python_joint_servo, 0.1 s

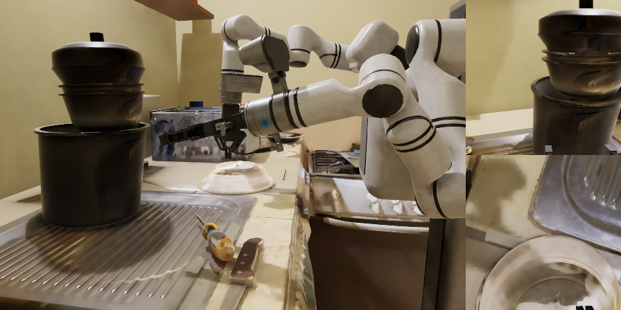R joints 107 95 -120 -25 -98 -98 112, 419 -9 88, 6 3 -100, 94 34 7, 5. L joints -1 -108 43 121 107 75 -152, 430 327 182, 94 -25 -25, -25 -97 1, 62. Camera 213 907 262, 20 -96 -18, -98 -20 -1
right.servo_j([1.863, 1.654, -2.100, -0.442, -1.713, -1.709, 1.953])
right.gripper.move(0.005)
left.servo_j([-0.018, -1.884, 0.747, 2.117, 1.871, 1.300, -2.650])
left.gripper.move(0.062)

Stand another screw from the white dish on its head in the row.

right.servo_j([1.555, 1.470, -2.018, -1.008, -1.664, -1.697, 2.276])
right.gripper.move(0.001)
